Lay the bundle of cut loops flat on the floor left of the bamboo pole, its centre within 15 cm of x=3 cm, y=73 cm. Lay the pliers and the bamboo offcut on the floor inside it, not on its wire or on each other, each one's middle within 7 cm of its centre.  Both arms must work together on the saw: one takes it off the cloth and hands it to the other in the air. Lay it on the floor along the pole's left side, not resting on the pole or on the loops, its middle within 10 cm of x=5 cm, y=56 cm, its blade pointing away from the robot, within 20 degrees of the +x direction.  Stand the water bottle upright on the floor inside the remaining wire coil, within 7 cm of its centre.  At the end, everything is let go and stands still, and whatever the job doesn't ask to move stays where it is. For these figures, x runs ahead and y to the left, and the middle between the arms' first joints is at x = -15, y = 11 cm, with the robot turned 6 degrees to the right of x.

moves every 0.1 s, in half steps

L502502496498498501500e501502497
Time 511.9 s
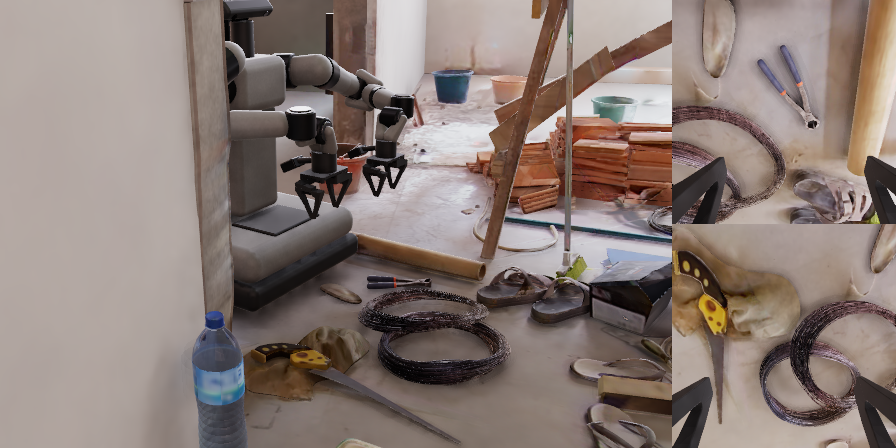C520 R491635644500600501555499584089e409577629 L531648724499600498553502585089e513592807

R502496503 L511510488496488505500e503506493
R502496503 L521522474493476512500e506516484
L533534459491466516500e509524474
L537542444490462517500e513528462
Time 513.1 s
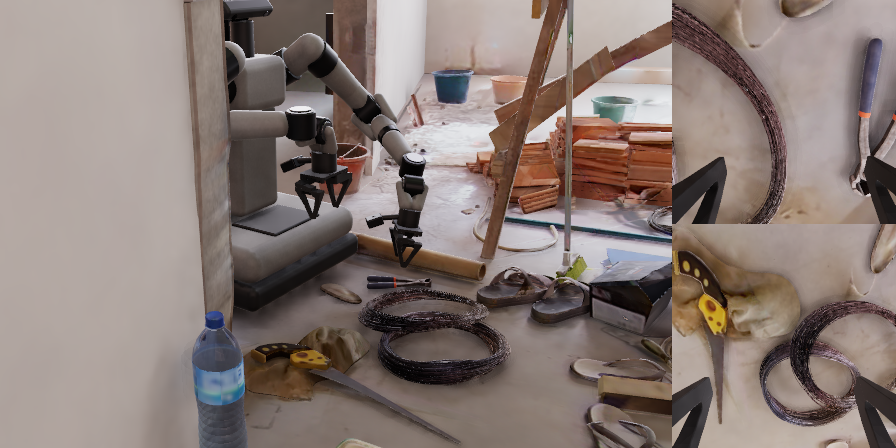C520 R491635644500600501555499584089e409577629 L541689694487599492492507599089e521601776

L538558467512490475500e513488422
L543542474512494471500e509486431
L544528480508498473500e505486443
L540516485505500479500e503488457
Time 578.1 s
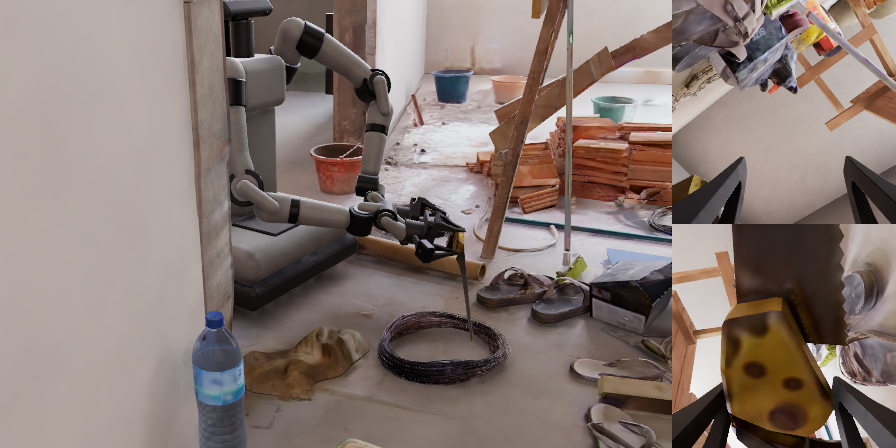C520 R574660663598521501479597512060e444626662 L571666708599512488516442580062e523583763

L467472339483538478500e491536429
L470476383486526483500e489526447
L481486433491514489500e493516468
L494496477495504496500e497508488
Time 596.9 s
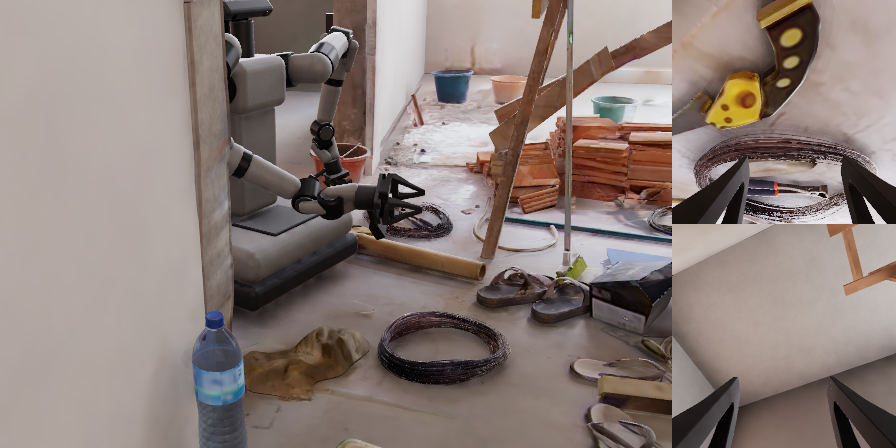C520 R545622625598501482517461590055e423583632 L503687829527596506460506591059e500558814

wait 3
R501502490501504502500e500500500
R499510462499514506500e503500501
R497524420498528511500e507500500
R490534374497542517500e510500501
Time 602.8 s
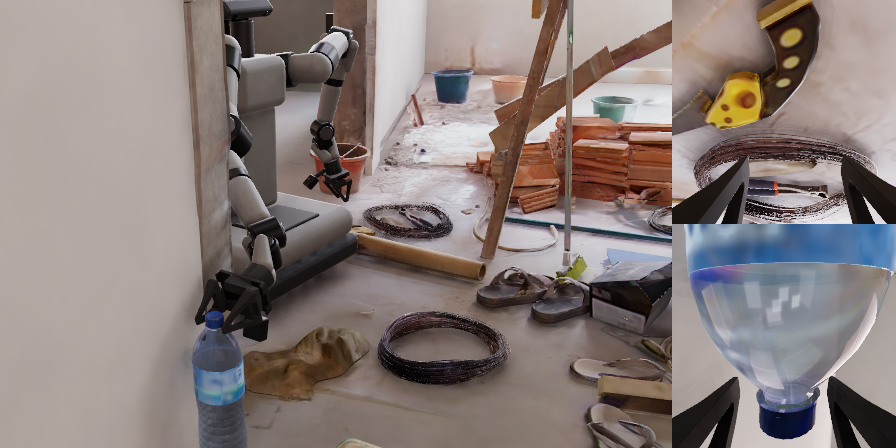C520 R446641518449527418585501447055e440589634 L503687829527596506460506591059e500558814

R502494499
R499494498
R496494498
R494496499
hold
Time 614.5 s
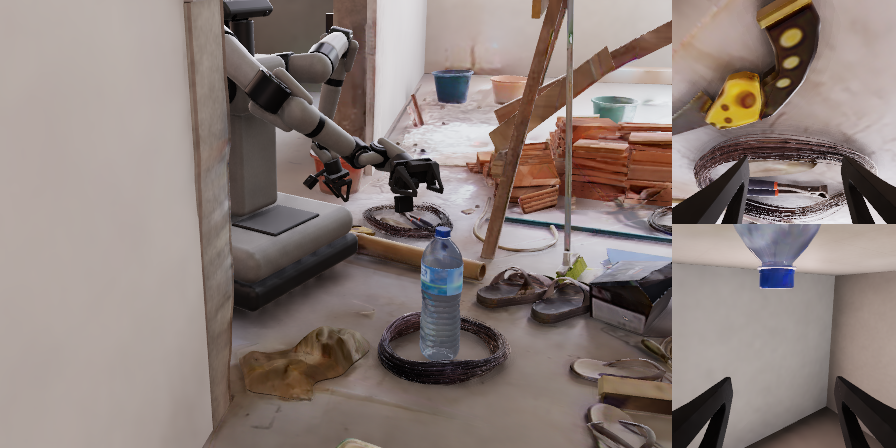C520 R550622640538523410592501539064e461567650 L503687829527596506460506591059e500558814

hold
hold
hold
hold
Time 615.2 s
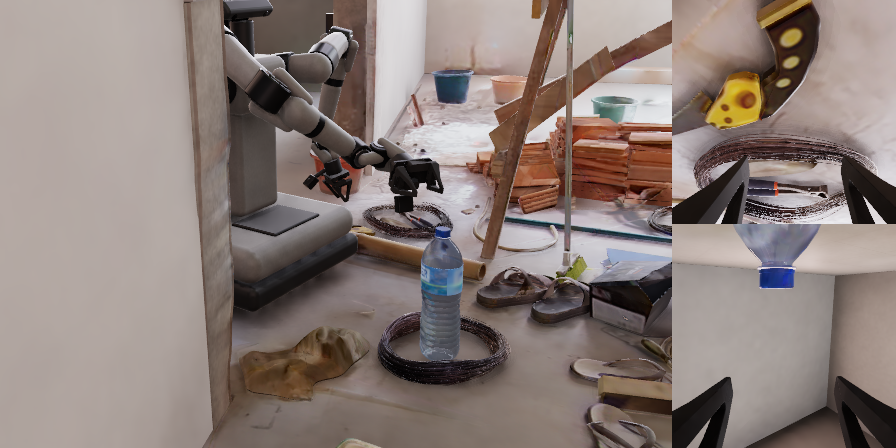C520 R550622640538523410592500539064e461567650 L503687829527596506460506591059e500558814

done
